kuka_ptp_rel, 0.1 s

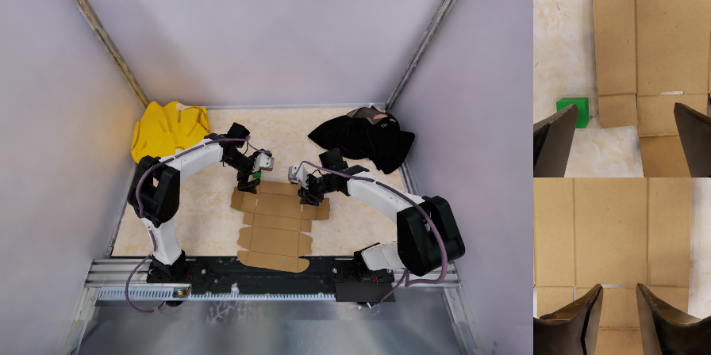R joints 22 81 44 -27 -37 -52, 241 -122 71, 9 70 -71, 99 -13 -1, 33. L joints -28 111 80 -43 39 64, 315 41 71, -11 -65 -75, -99 15 2, 90. Camera -111 -19 855, 49 3 -87, 0 -100 -3

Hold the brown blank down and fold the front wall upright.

R: PTP_REL {A1 0.79, A2 0.47, A3 -1.20, A4 2.39, A5 0.33, A6 0.76}
R: GRIP(31.6)
L: PTP_REL {A1 -0.91, A2 0.66, A3 -0.15, A4 1.24, A5 -0.24, A6 -1.29}
